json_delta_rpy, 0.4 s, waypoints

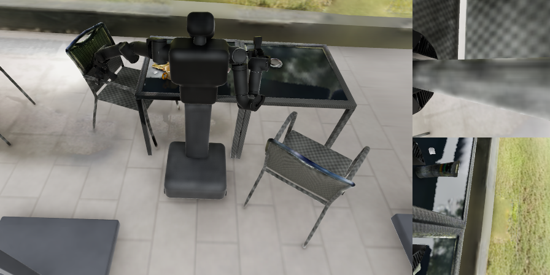R 368 -338 231, 92 25 -29, 26 -97 0, 94. L 330 788 -93, 24 37 -90, -93 36 -10, 34. Camera -1376 -23 1299, 64 -2 -76, 1 -100 4

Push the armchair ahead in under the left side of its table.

{"left": {"position": {"x": -0.4, "y": 1.0, "z": 0.9}, "rotation": {"roll": 0.4, "pitch": -0.6, "yaw": 0.1}, "grip": 0.00}}
